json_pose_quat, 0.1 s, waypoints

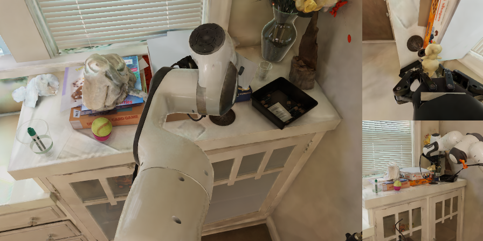R 735 -399 174, 34 -48 -81, 90 -7 42, 57. Camera 236 -7 757, 57 -26 -78, -42 -91 0
{"arm": {"position": [0.735, -0.399, 0.174], "rotation": [0.308, 0.732, 0.608, -0.022], "gripper": 0.057}}

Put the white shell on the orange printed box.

{"arm": {"position": [0.738, -0.345, 0.154], "rotation": [0.302, 0.744, 0.596, -0.022], "gripper": 0.018}}
